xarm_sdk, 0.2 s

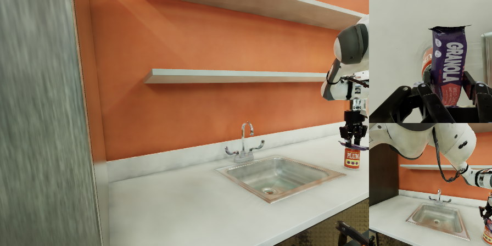R 428 -600 119, -1 1 -100, 17 99 1, 44. Camera -62 465 374, 92 -37 -12, -37 -93 -6
arm.set_servo_cartesian([427.8, -599.5, 119.0, 179.5, -0.5, 170.3])
arm.set_gripper_position(447)

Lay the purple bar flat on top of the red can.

arm.set_servo_cartesian([430.6, -605.0, 115.2, 179.6, 0.1, 170.0])
arm.set_gripper_position(40)
